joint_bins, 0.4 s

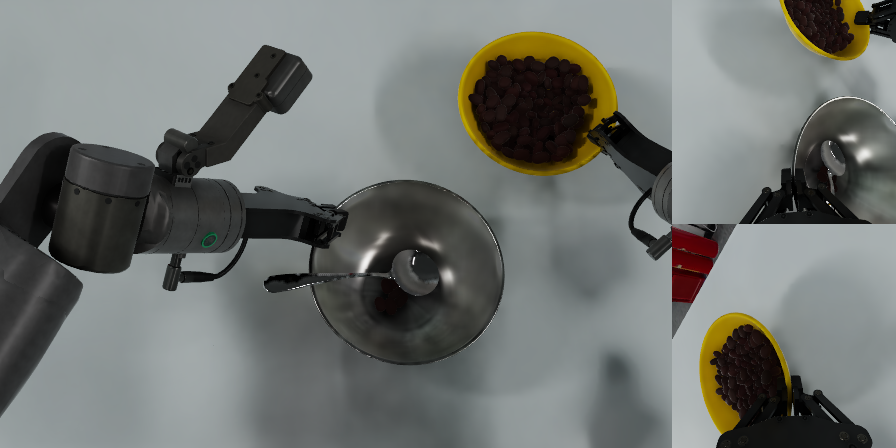R joints 33 50 -60 -79 126 7 -21, 552 -267 65, 68 25 -69, -42 -65 -64, 5. L joints -26 18 37 -80 -48 57 -9, 470 -20 77, 28 -64 -71, -56 -71 42, 3. Camera 122 -16 895, 39 0 -92, -1 -100 0

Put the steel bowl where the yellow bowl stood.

115 139 127 102 128 111 125 0 150 136 107 107 97 120 175 0
